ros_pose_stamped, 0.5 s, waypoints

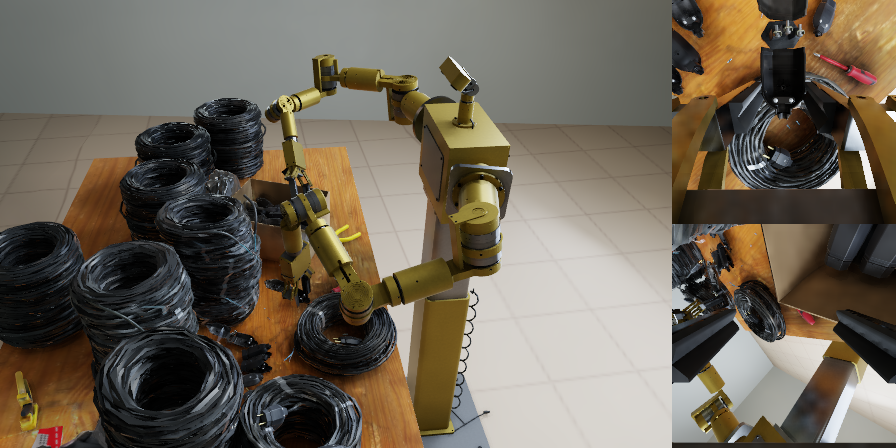R 424 -154 235, -11 73 -68, -45 -65 -62, 91. L 455 236 165, -6 -27 -96, -64 -73 25, 44. Camera 492 1559 1326, -9 -82 -56, -99 11 0
right_pose: {position: {x: 0.4238, y: -0.1543, z: 0.2355}, orientation: {x: -0.896, y: 0.193, z: 0.140, w: 0.374}}
right_gripper: {position: 0.0909}
left_pose: {position: {x: 0.4555, y: 0.2358, z: 0.1647}, orientation: {x: 0.930, y: -0.340, z: 0.016, w: 0.138}}
left_gripper: {position: 0.0442}

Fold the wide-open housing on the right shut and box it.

right_pose: {position: {x: 0.4172, y: -0.1102, z: 0.2592}, orientation: {x: -0.845, y: 0.184, z: 0.235, w: 0.444}}
right_gripper: {position: 0.0910}
left_pose: {position: {x: 0.4376, y: 0.1941, z: 0.1943}, orientation: {x: 0.931, y: -0.314, z: 0.002, w: 0.185}}
left_gripper: {position: 0.0304}
